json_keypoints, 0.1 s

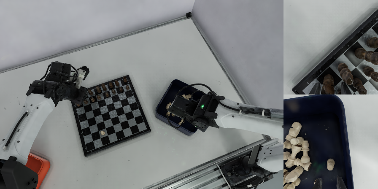R 240 -284 65, 22 -29 -93, -86 -51 -4, 21. L 505 118 52, 27 -26 -93, -69 -73 0, 28. Camera 127 -12 771, 36 -14 -92, -36 -93 0
{"right": {"points": [214.6, -248.3, 177.2, 258.1, -273.2, 66.3, 222.8, -294.1, 64.7]}, "left": {"points": [472.0, 148.7, 163.2, 488.5, 100.3, 52.1, 521.4, 135.0, 52.1]}}

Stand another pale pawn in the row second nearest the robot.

{"right": {"points": [214.3, -244.9, 178.3, 257.7, -274.3, 68.4, 223.2, -295.2, 67.8]}, "left": {"points": [472.6, 146.8, 162.3, 489.9, 98.0, 51.3, 523.3, 133.5, 51.6]}}
